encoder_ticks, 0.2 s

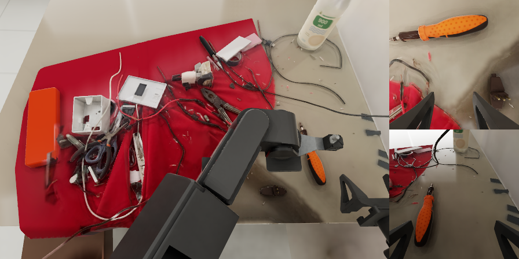R joints 3 4 -2 -105 -5 0 32, 450 -229 90, 94 0 -35, 0 -100 0, 99. L joints 53 -1 -47 50 29 -60 -60, 512 -60 72, 5 -42 -91, -99 6 -8, 47. Camera 347 174 568, 43 -4 -90, -2 -100 4
2084,2093,2026,853,1996,2050,2414,99,2650,2034,1511,2620,2381,1361,1365,47

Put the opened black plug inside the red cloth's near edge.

2084,2093,2026,853,1996,2050,2414,99,2609,2001,1523,2711,2446,1387,1282,56
